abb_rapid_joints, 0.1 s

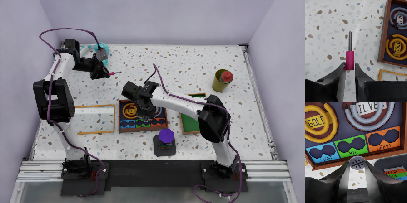R joints 58 118 99 -63 16 67, 228 41 87, 29 -3 -96, -17 -99 -2, 29. L joints 7 114 93 -55 58 72, 429 227 145, 23 -83 -51, -96 -27 2, 14. Camera -170 24 964, 48 -1 -88, 0 -100 1
T_ROB_R: MoveAbsJ [58.3,117.6,98.7,-63.1,15.7,67.0], vmax, fine, tool0;
T_ROB_R: g_MoveTo 28.8;
T_ROB_L: MoveAbsJ [6.6,113.9,93.3,-54.6,58.2,71.9], vmax, fine, tool0;
T_ROB_L: g_MoveTo 13.7;

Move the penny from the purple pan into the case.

T_ROB_R: MoveAbsJ [57.9,118.9,94.6,-57.8,15.2,66.5], vmax, fine, tool0;
T_ROB_R: g_MoveTo 0.0;
T_ROB_L: g_MoveTo 0.0;
